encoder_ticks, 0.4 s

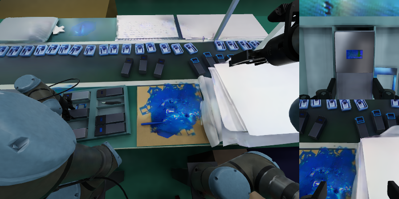R joints -72 -54 -111 -77 83 14, 378 -343 427, 50 1 -87, 3 -100 1, 88. L joints -48 -89 -135 -47 89 -54, 366 438 53, 1 0 -100, 99 12 1, 55. Camera 72 -1 750, 47 -3 -88, -4 -100 1
1231,1432,786,1167,2990,2210,88,1506,1041,508,1514,3057,1429,55

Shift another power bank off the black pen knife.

1231,1432,786,1167,2990,2210,88,1506,1041,508,1514,3057,1429,70
